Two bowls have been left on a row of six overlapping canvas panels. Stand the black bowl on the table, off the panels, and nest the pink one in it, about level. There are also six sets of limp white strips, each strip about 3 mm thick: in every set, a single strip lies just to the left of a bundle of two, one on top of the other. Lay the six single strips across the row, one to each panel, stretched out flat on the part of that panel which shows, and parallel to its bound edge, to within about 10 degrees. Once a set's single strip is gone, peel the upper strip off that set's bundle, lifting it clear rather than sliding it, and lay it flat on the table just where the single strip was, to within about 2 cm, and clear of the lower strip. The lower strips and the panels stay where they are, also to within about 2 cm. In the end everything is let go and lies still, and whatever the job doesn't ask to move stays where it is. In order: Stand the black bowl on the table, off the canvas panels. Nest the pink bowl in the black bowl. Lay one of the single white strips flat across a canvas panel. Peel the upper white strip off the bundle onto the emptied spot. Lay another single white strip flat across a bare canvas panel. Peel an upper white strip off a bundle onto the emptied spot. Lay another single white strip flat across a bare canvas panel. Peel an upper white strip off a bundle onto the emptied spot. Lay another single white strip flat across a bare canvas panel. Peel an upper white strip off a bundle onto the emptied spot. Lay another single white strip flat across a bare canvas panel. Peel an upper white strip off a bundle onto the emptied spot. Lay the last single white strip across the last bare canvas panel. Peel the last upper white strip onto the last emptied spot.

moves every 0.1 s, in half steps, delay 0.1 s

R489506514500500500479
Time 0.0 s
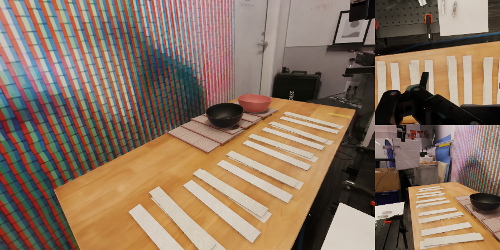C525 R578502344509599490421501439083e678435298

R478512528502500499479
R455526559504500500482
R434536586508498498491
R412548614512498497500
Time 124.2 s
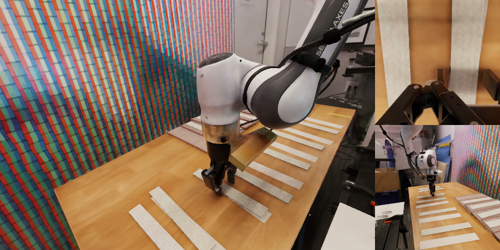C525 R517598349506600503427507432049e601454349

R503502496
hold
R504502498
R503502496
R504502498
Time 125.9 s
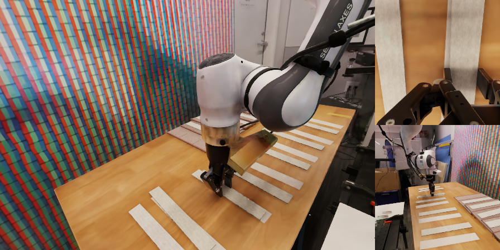C525 R516598347505600505426507433033e600454347

R514504507499500498468
R514504507
R514504507
R514504507
R514484507
R514466507
R514430507
R513392505
R514360498
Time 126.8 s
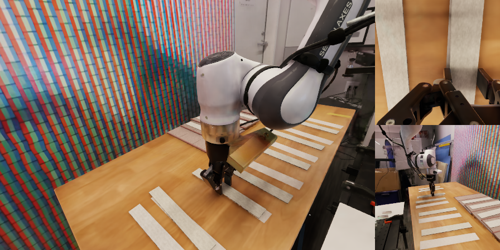C525 R515595349505600505425507435033e603452347

R515342491
R509348472498496496490
R499360456
R483414431496498497490
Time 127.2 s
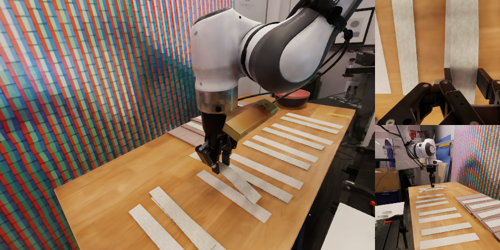C525 R514575348505600506424508436033e609446344

R464462413
R466522423
R472564440496502495490
R480584467496502495490
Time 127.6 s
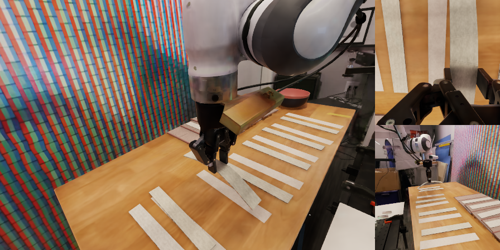C525 R511572338504600506425507435033e610444341

R479588488
R479576497
R479562499
R479548497
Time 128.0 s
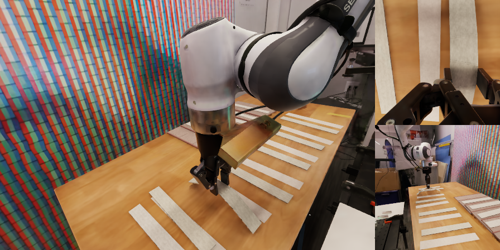C525 R511587336507600505424509435033e602451342

R480538494
R480530494
R480526494
R480520496
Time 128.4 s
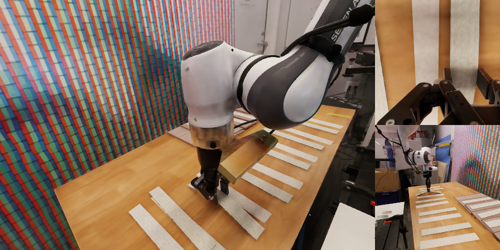C525 R511593336507600505424509435033e599455343

R480516496
R482514495
R482510495
R482508495
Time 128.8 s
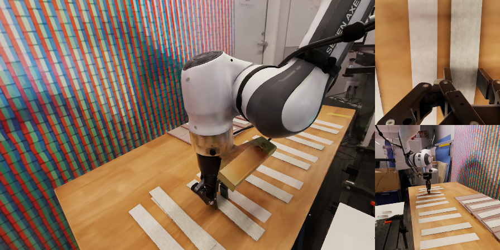C525 R511596336507600505424509435033e597456344

R482506495
R482504495
R482504495
R483500497
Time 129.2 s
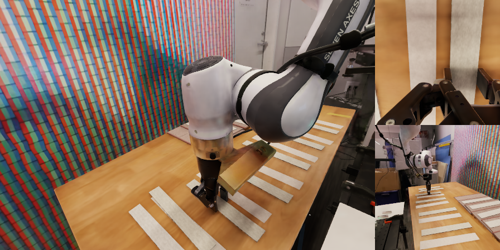C525 R511598336507600505424509435033e596458344

R485500496
R485500496
R485500496
R485500496
R485500496
R487500495
R489500496
R495500498
